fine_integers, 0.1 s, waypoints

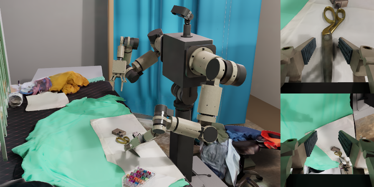R 377 -185 167, 22 35 -91, -89 46 -4, 43. L 455 306 23, 17 -74 -64, -97 -23 0, 46. Camera 904 1678 842, -32 -88 -34, -94 34 0
37723,-18546,16686,-14412,23423,2658,4322,45524,30585,2293,19222,-15237,8916,4581

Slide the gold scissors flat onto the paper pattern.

37798,-18483,16637,-14399,23361,2600,4394,45564,30638,2345,19217,-15256,8906,4620
